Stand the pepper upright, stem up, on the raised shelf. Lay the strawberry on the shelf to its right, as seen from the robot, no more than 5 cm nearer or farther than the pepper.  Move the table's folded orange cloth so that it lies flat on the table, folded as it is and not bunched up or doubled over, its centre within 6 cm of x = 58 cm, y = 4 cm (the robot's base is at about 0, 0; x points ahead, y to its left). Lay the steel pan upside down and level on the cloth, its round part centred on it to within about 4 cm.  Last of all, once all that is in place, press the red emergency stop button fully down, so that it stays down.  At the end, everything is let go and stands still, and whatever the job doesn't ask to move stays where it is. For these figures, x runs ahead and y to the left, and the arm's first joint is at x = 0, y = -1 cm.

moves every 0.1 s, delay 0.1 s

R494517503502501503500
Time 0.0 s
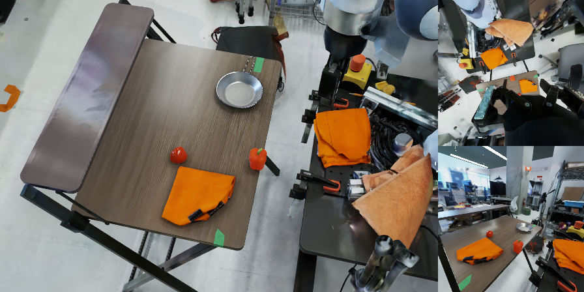C557 R558695407504600496456498410088e675611411

R489534506503502505500
R482559511506503509500
R478577515508504511500
R475587519510505512500
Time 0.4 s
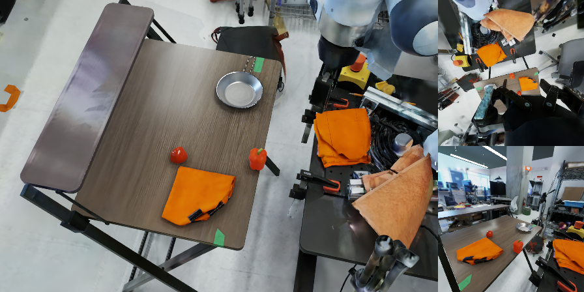C557 R554705408497600498456497411088e672610411

R475591521510506512500
R474589520510506512500
R473586518509505512500
R476572513506504510500
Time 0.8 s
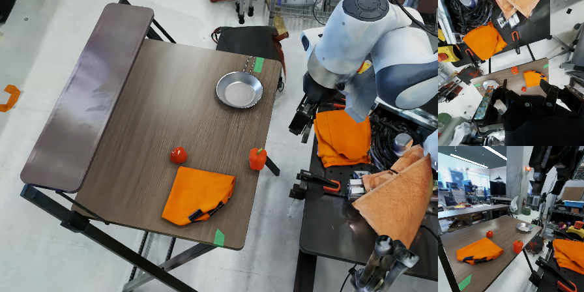C557 R547731414483598509451500413088e659608410

R479560508504503508500
R483544504501503506500
R484533502500503505500
R485524501499503504500
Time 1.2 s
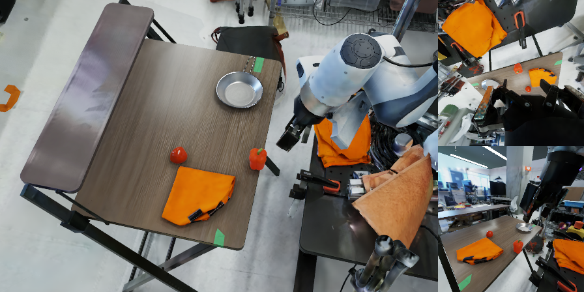C557 R543749418476596517449502414088e640608413

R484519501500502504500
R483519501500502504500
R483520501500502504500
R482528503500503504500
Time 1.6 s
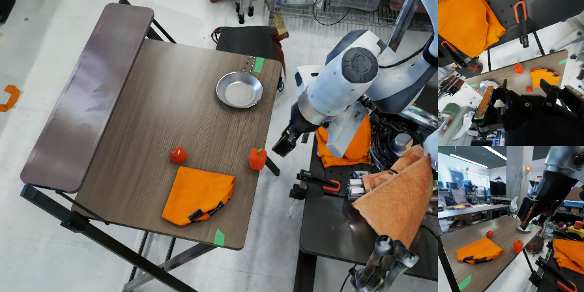C557 R541756419472594518449502414088e629609421

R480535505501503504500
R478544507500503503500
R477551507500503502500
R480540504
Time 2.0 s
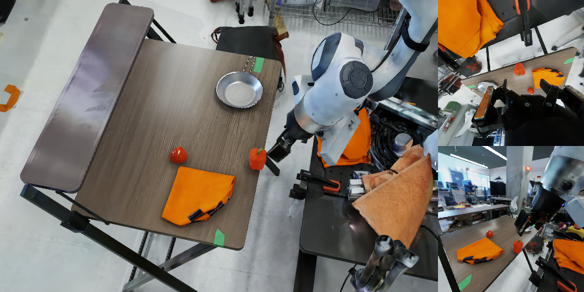C557 R538764421469593521447501415088e619614432

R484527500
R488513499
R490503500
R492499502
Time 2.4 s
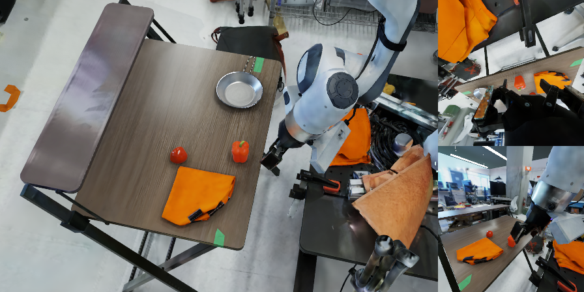C557 R535773421470594519446500416088e609620441

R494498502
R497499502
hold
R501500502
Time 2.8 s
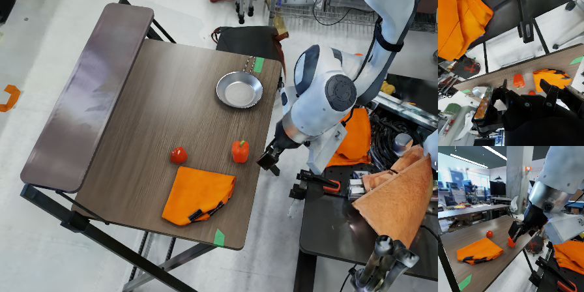C557 R533773421469593520446500416088e609621441

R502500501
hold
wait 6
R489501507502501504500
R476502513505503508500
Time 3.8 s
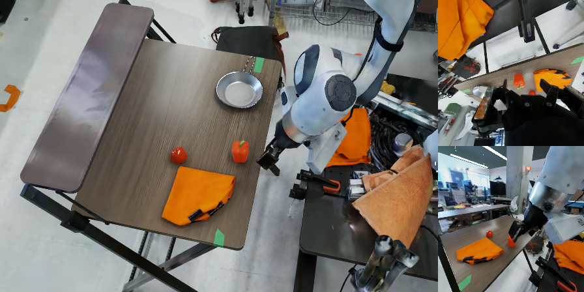C557 R533773422469593521446500416088e608621441

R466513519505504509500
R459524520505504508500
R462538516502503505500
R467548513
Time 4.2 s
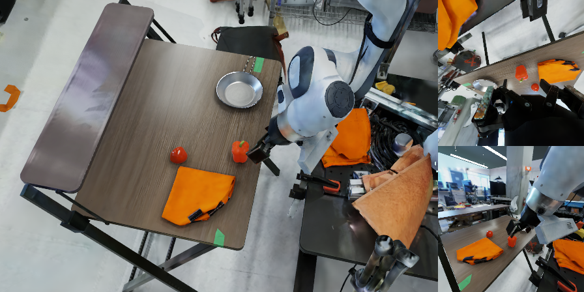C557 R526774428461587529443501418088e605624443

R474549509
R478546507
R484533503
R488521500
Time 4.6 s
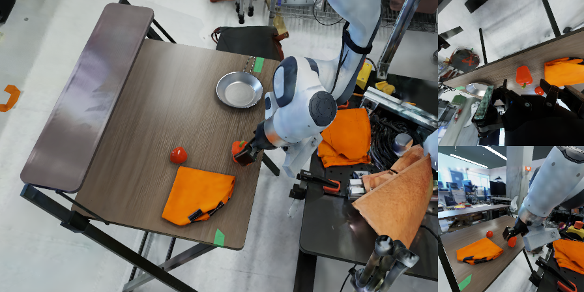C557 R520785432460587529442501418088e597633449

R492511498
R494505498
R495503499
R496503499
